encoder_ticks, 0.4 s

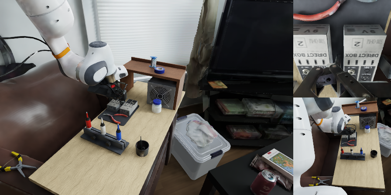R joints 7 48 -4 -106 16 171 -10, 694 10 254, 30 0 -95, 1 100 0, 67. Camera 45 -392 744, 81 29 -52, 36 -93 4
2124,2595,2004,837,2229,3995,1929,67

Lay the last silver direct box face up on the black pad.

2146,2477,1977,771,2218,3942,1940,67
